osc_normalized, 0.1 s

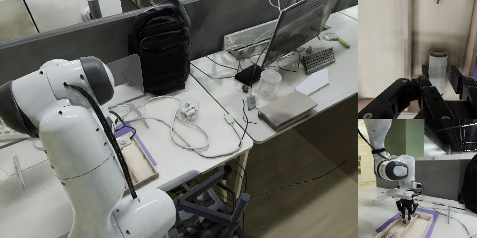R 478 -68 31, -2 0 -100, -6 100 0, 35. Camera -211 -25 981, 58 -33 -75, -50 -87 0

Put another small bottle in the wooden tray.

[-0.010, 0.004, 0.004, 0.000, 0.000, 0.000, 0.23]
